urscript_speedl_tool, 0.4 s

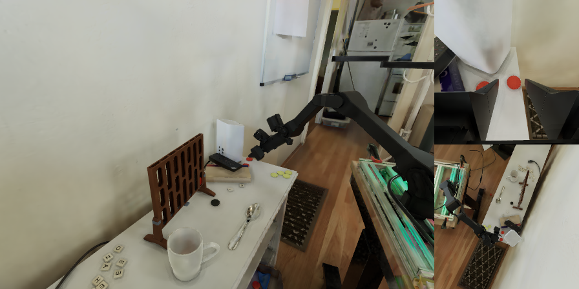R 178 460 927, -62 67 41, 55 1 83, 46. Camera 502, 0 41 91, 100 -1 0

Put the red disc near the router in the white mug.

speedl(in_tool([-0.008, 0.013, 0.041, 0.00, 0.00, 0.00]), a=5)
rq_move(120)
